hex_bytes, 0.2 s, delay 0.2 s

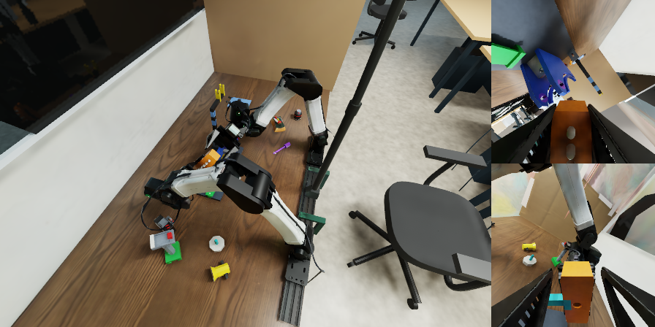R -104 556 480, -40 -6 -91, -72 -60 35, 67. L -171 641 486, 25 27 93, -71 -60 37, 41. Camera 782, 0 79 62, 100 0 0

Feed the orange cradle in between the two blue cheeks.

800800800800800800B3E800800800800800800B32
